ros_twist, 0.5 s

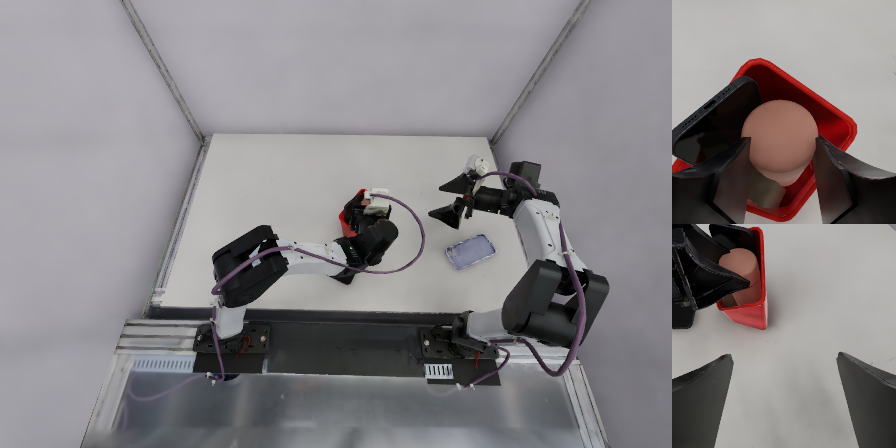R 330 -244 204, 43 86 -28, 90 -44 0, 89. L 340 -64 133, 98 -5 -18, -5 -100 -2, 46. Camera -114 16 848, 49 2 -87, 2 -100 -1

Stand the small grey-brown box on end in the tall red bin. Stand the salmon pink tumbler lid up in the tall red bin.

right_twist: {linear: {x: 0.000, y: 0.000, z: 0.000}, angular: {x: 0.00, y: 0.00, z: 0.00}}
right_gripper: {position: 0.090}
left_twist: {linear: {x: 0.000, y: 0.001, z: -0.010}, angular: {x: 0.00, y: 0.00, z: 0.00}}
left_gripper: {position: 0.001}
